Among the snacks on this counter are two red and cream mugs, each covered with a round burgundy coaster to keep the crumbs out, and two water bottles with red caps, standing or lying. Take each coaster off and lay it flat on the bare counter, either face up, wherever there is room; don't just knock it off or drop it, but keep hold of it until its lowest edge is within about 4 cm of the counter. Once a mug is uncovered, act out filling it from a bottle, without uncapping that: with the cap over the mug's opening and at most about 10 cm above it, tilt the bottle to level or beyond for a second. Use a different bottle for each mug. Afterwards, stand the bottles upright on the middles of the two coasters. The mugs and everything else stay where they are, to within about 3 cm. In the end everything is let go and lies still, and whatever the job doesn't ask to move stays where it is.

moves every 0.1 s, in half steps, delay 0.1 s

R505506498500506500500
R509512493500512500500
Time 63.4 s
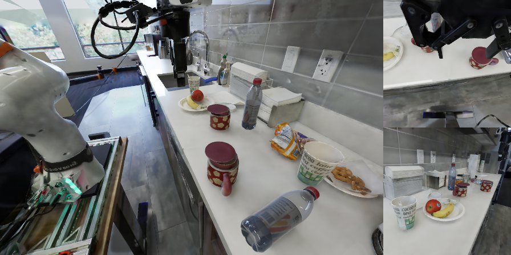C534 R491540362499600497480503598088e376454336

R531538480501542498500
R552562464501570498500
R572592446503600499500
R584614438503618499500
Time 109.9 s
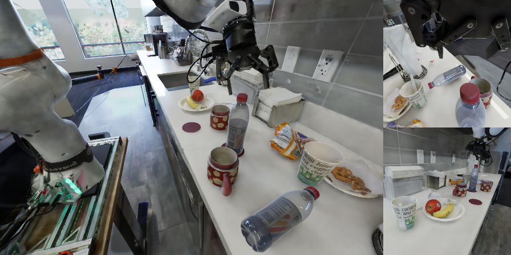C534 R538543342509583445598483491088e421453347

R552590370547572484500
R556606376547576484500
R557620383545578483500
R558628387544578485500
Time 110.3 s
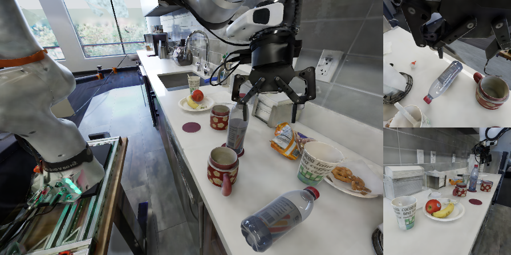C534 R542552318499594465588484455088e427455341

R558638398542578484500
R557644406542576484500
R549636433537568486500
R543624454531560491500
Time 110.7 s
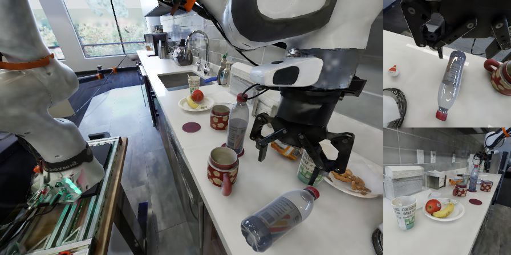C534 R546570301497599488565492425088e438461335

R535590481522544493500
R530562499513532494500
R527534508508522497500
R522518510503516497500
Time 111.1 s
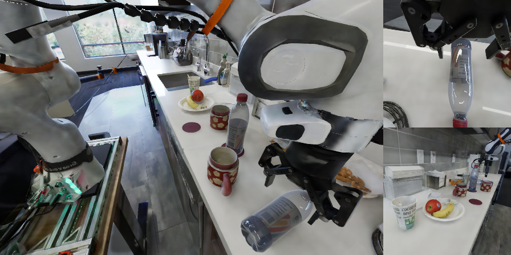C534 R548583296499600498551499414088e446466330

R518512509503512497500
R516512508503512499500
R516514508503512499500
R514516509503512499500
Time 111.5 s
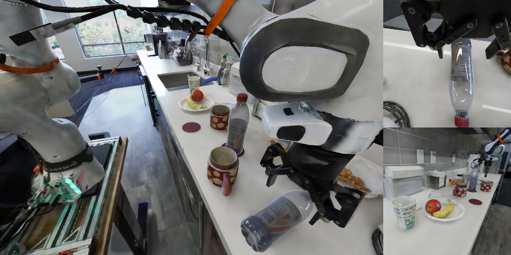C534 R549583296499600499549499413088e447466330

R512516509503508499500
R511514506
R507508503
R504502500
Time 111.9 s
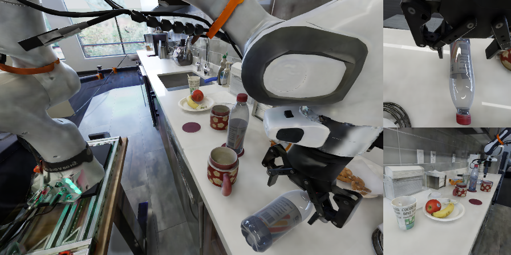C534 R550585297500600500546500411088e448467330

hold
hold
hold
hold
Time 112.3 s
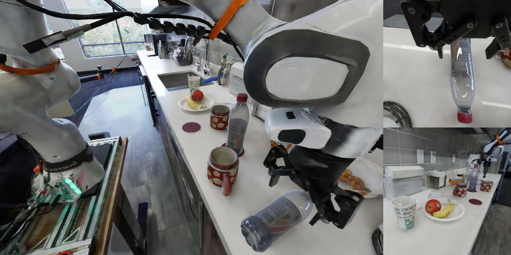C534 R551585297500600500545500411088e449468330

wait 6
R496506500
R496516500
R493546502
R492576503
R492594503
R494600504
R496584505
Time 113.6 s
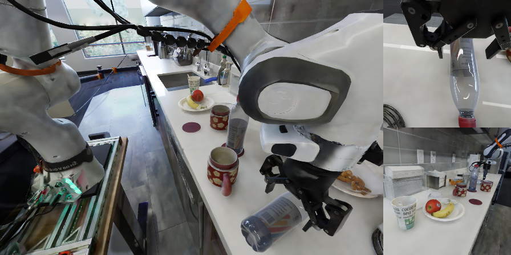C534 R550593297500600500545500411088e451470329

R500564504
R500540504
R502522505
R502512505
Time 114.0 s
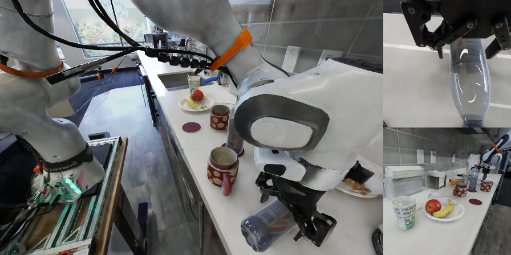C534 R550603297499600500544500410088e455473329

R502506505
R500506504
R500506504
R500506504
R500506504
R499506504
R497506501
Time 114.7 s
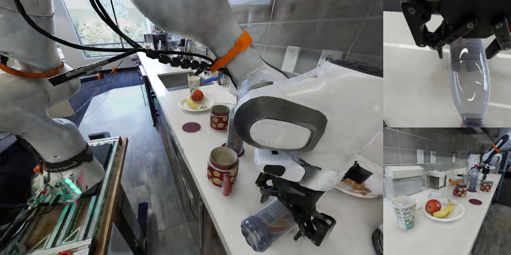C534 R550603297500600500545500411088e455474329

R498504499
hold
hold
hold
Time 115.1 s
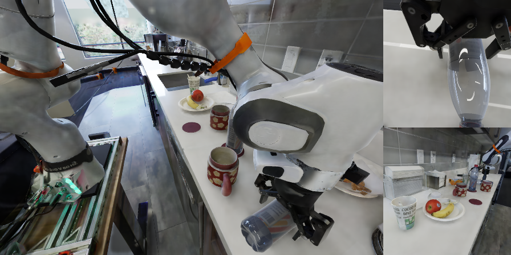C534 R550604298500600500546500411088e455474329

hold
R499498497500500500460
R499498497500500500460
R499498497500500500460
R499498497500500500460
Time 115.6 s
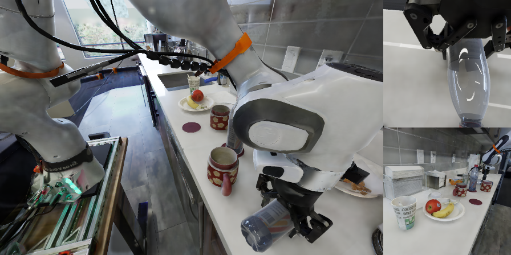C534 R550604298500600500546500411070e455474329

R499498497500500500460
R499498497500500500460
R498498499500500500460
R499498497500500500460
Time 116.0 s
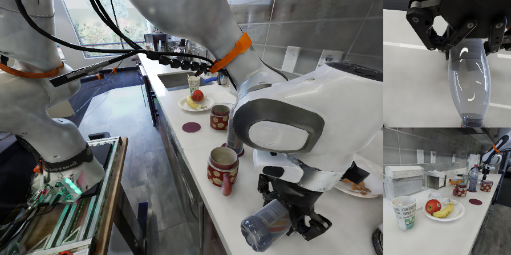C534 R550604298500600500546500411064e455474329

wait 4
R499494502
R499490502
R499474502
R499460502
R499444502
R497434503
R493440506
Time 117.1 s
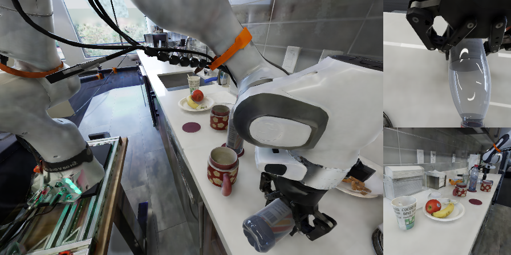C534 R551601297501600500546499411064e454473329

R492452505
R491470507
R492482505
R492490505
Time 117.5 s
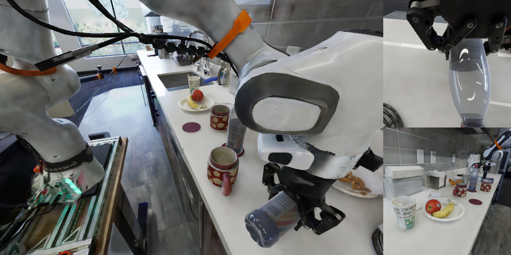C534 R551595297502600500545499411064e452470329

R492492505
R492490505
R492490505
R494490504
R497490503
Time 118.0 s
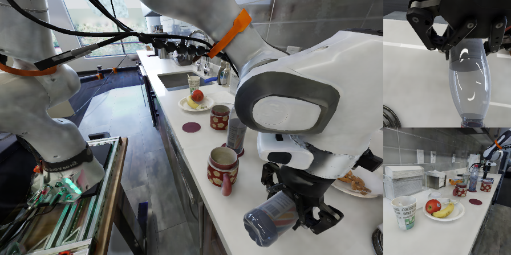C534 R550595297501600501545500411064e451470329

R499492502
R500496500
hold
hold
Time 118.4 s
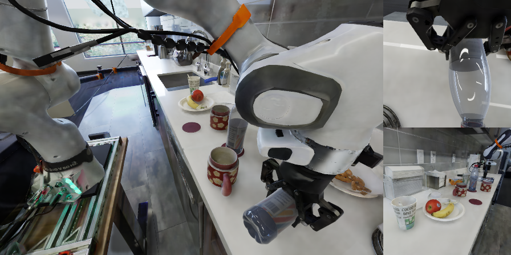C534 R550594298500600501546501411064e451469330

hold
hold
hold
hold
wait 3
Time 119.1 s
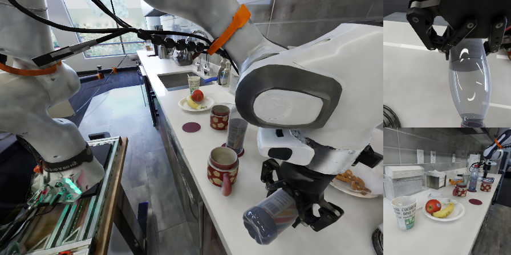C534 R550594297500600500546500411064e450469330

R497500501501500498490
R493498502503498497490
R474484507513492488490
R453470512524486477490
R418444518537478469490
R386422523546472464490
R358402525541466481490
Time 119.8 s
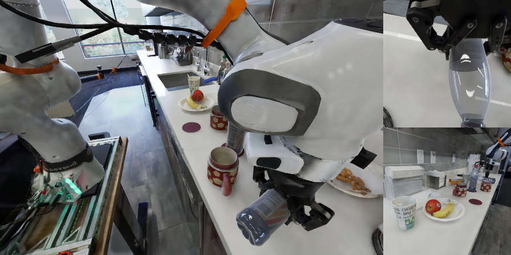C534 R544591299506599513553507415064e445465329

R340392531530460499490
R346396540510456523490
R363404544496454539490
R383424537478454547490
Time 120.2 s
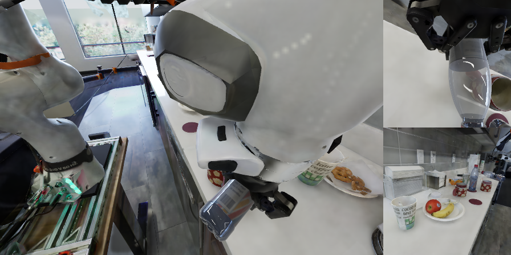C534 R522578301498596527568521429064e429457329

R402438531470458551490
R432460526468466544490
R455474522471472538490
R482488514478482524490
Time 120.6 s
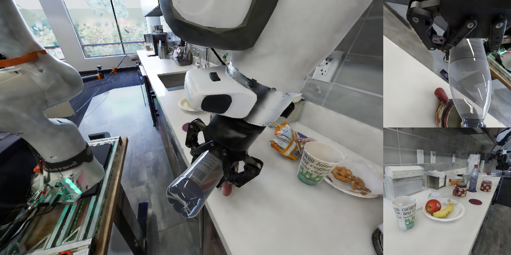C534 R505569306469594511576531443064e423454334

R497496507486490514490
R508498501493496506490
R511500498
R514500497
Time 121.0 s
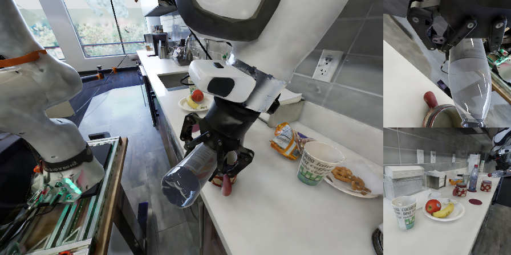C534 R502568307461592501577533446064e424454335

R515500499
R515500499
R515500499
R511500500
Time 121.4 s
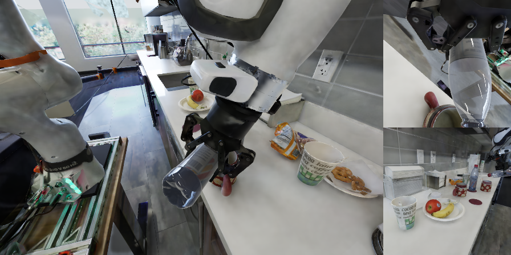C534 R503568307461592501577533446064e424454335

R506502500
hold
hold
hold
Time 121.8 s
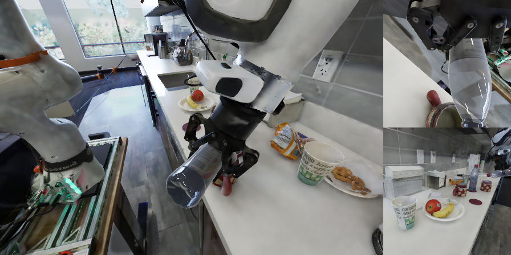C534 R504568307460592501577534445064e426455335

hold
hold
hold
hold
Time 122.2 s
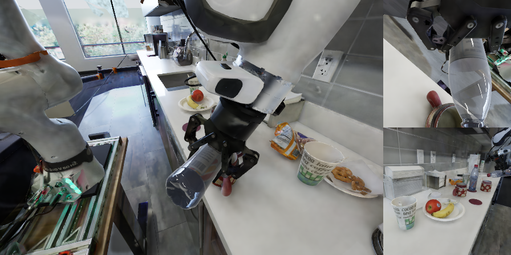C534 R504569307460592501577534445064e426455335

hold
R498498510503500497490
R497498518508500497490
R496500556522500487490
R493502591538500478490
R488506632556498466490
R482506654564496456490
R476506664568498451490
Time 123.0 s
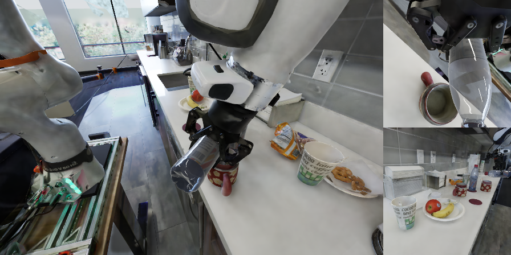C534 R505569320467593519579538451064e423454336

R472506669569498449490
R472506669569500449490
R475508668567500448490
R476508664566502450490
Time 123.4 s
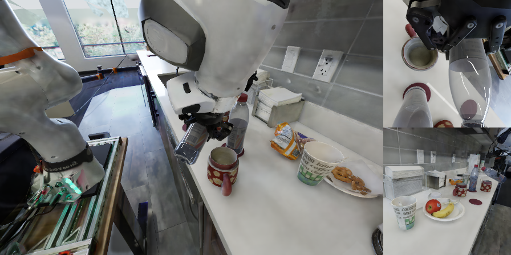C534 R503570347485584552587536467064e414451339

R478510659566504450490
R480510655566506450490
R482510649565506452490
R482514647565506454490
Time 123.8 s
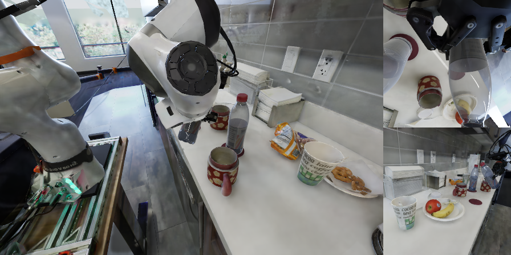C534 R501570373501560580594525479064e412451340

R486516649566506457490
R490524644566506457490
R492532638564506460490
R498552606551506468490
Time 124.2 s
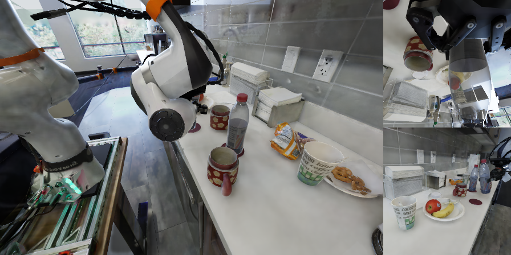C534 R497569398511526596598510486064e421453340

R504568574539508476490
R512572537521508484490
R519568512510508491490
R520552499501506496490
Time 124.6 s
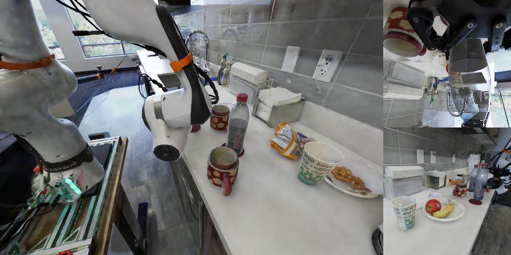C534 R495576411513504599599501487064e440461341

R519534496499506497490
R515520493498506499490
R511514493498506499490
R507512492498506499490
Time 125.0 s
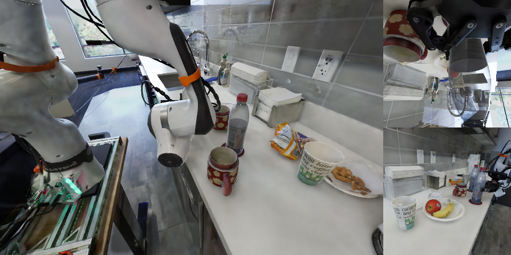C534 R497580411513502599599500487064e446465340

R505514491496506499490
R504516491496506500490
R503516493496506500490
R500514494
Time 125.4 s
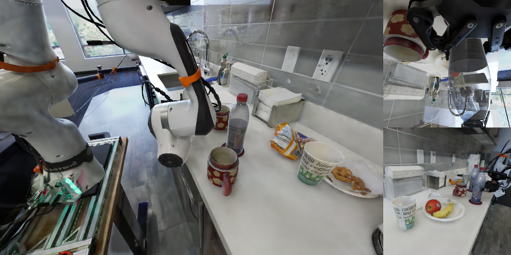C534 R497580411514502599599500486063e447465340

R497510497
R496508499
R494508498
R494508498
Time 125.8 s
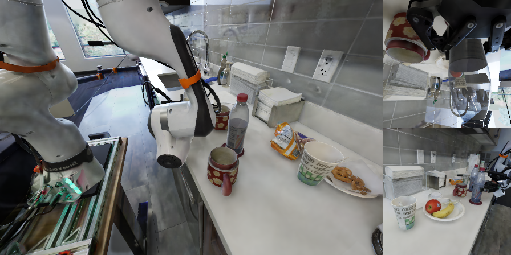C534 R498580410516502599599500484063e447466340

R494508498
R494508498
R494508498
R494508498
R494508498
R494508498
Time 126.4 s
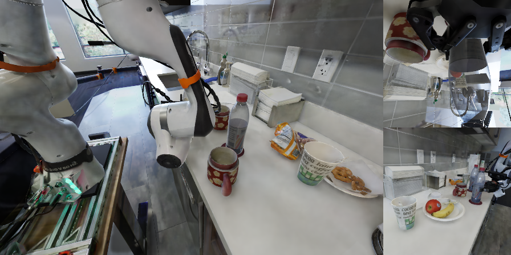C534 R498580411516502599599500484063e447465340

R494508498
R494508498
R495508496
R495508496
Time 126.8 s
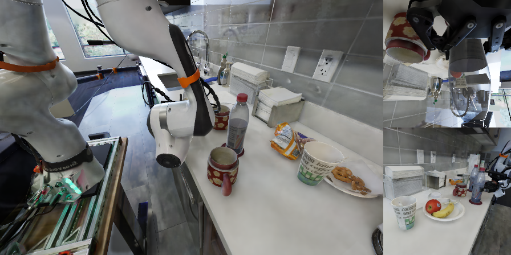C534 R498580411516503599599500484063e447465341

R495508496
R497508497
R497508497499500502525
R497508497499500502525
R497508497499500502525
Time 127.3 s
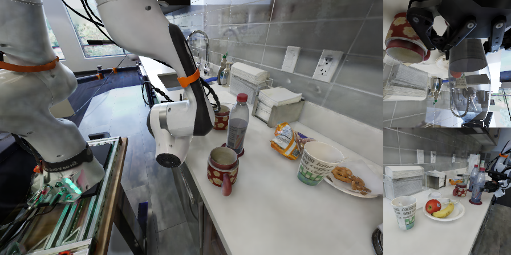C534 R498581410516504599599500484067e446465341

R497498501502498501517
R502490505504498500508
R504488506
R505488504
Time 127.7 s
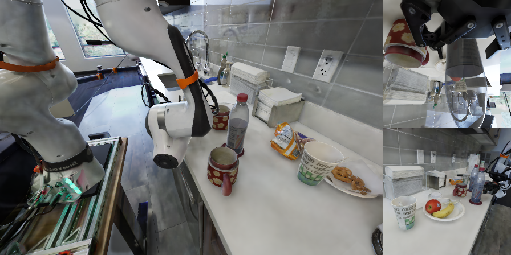C534 R497583410517506598599500483088e446465341

R505488504
R505490504
R505492504
R503496503
hold
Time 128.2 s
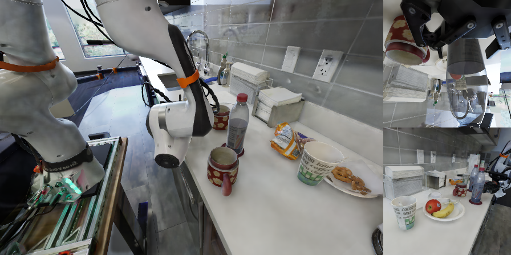C534 R497581410517504599599499483088e446465341

R499498497
R496496494
R493482478
R492470465
R490442436
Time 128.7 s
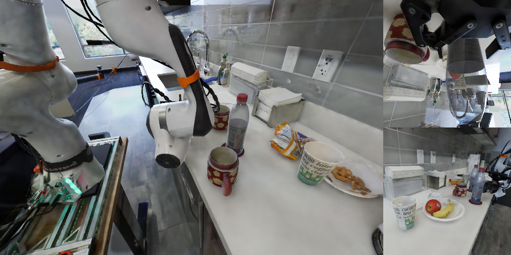C534 R497581410516504599599499484088e446465341

R490418415
R487406411
R482404418
R477424442
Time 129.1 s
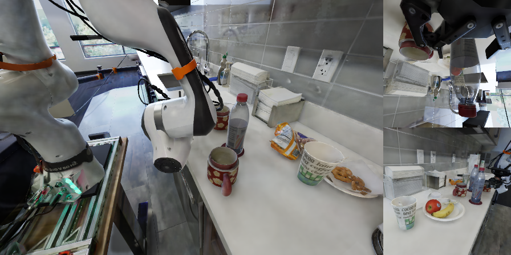C534 R498573400514503599599499486088e440461338

R475444465
R477466483
R480480490
R484488492
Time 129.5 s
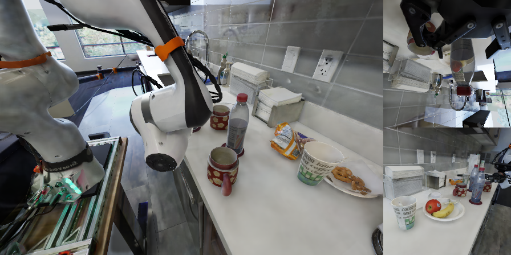C534 R497566395515503599599498485088e432457337

R486490491
R488490491
R488490491
R491490490
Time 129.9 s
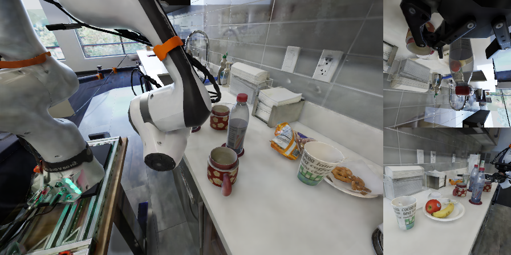C534 R496566395515503599599499485088e431457337

R493490491
R496492494
R499496497
hold
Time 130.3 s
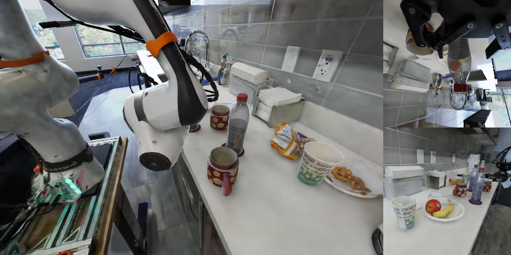C534 R495564394516503599599500484088e429456337

R502504501
R502506501
R502506501
R502506501
R502506501
R502506501
R502506501
R502506501
R502506501
R502504501
R501504503
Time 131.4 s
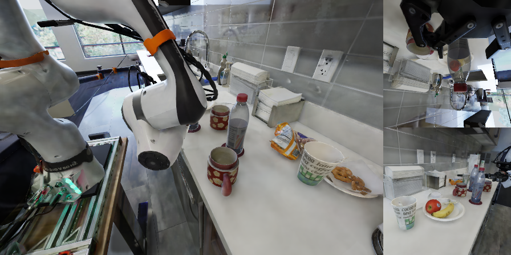C534 R494564394516504599599500484088e428455337

R502504501
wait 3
R504498501
R504498501
hold
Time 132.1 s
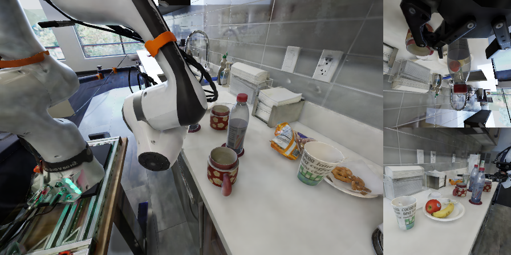C534 R494565394516504599599500484088e428456337

hold
hold
hold
hold
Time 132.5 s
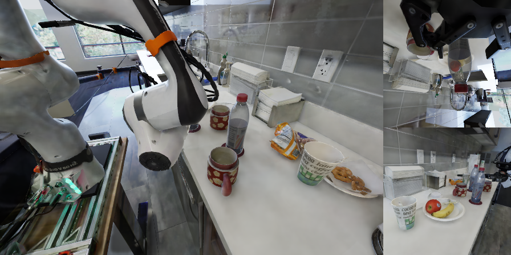C534 R495565394516504599599500484088e428456337

hold
hold
hold
hold
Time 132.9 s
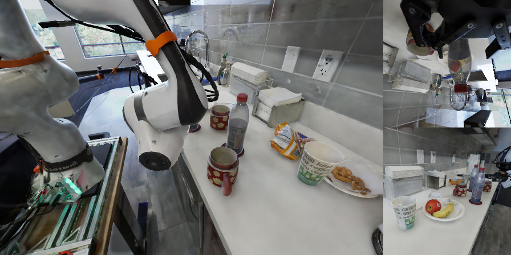C534 R495565394516504599599500484088e429456337

hold
hold
hold
hold
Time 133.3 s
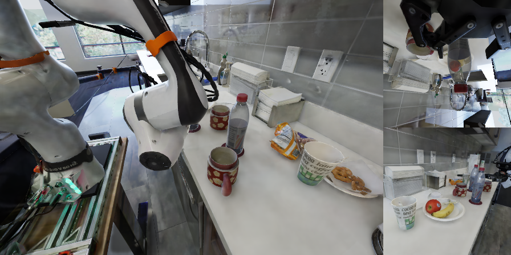C534 R495565394516504599599500484088e429456337

hold
hold
hold
hold
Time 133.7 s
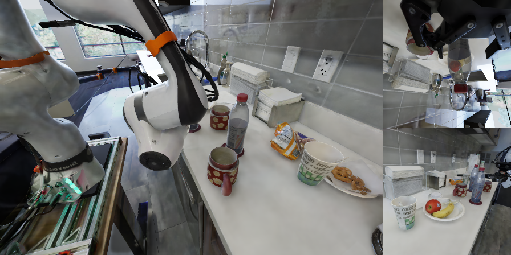C534 R495565394516504599599500484088e429456337

done
